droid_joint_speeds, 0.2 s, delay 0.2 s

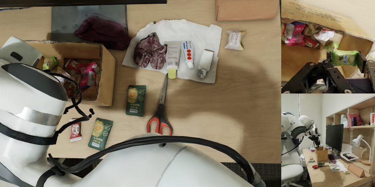R joints 3 61 56 -66 -57 121 55, 680 481 186, 26 17 -95, -9 98 15, 47. Camera 469 132 868, 19 12 -97, -14 -98 -15

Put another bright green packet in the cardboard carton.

[0.00, 0.05, -0.01, 0.03, -0.02, 0.04, -0.05, 0.46]
